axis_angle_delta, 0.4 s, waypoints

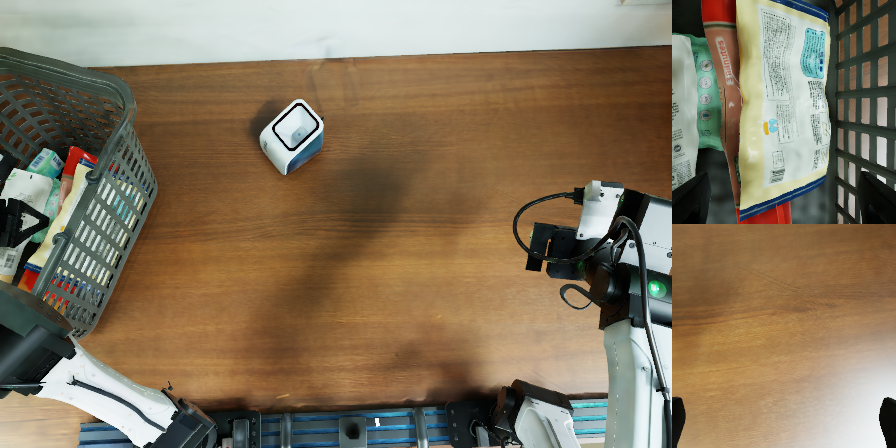R 245 -325 214, 54 -13 -83, -17 -99 4, 97. L 326 496 201, 31 -30 -90, -32 -93 19, 74. Camera 15 30 919, 36 -2 -93, -5 -100 0

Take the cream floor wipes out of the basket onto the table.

right position: 0.0 0.0 0.0; rotation: 0.44 0.89 -0.04 0.1
left position: 1.7 0.0 -2.0; rotation: -0.13 0.89 -0.44 3.1; gripper: 7.5
